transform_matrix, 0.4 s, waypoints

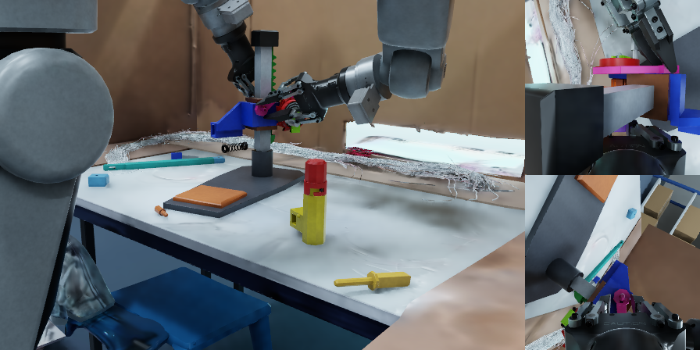R 482 20 147, -15 95 -28, -54 16 83, 31. L 566 78 133, 49 -15 -86, -82 24 -52, 20. Camera -270 -672 272, 71 66 -24, 68 -73 1
right matrix: -0.829 -0.539 -0.148 0.482 -0.273 0.160 0.949 0.020 -0.488 0.827 -0.280 0.147; gripper: 0.031
left matrix: -0.286 -0.821 0.495 0.566 -0.958 0.242 -0.154 0.078 0.007 -0.518 -0.855 0.133; gripper: 0.020

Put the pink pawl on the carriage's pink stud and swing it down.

right matrix: -0.829 -0.538 -0.150 0.481 -0.273 0.157 0.949 0.020 -0.487 0.828 -0.277 0.148; gripper: 0.030
left matrix: -0.287 -0.822 0.492 0.566 -0.958 0.242 -0.154 0.079 0.007 -0.516 -0.857 0.133; gripper: 0.035
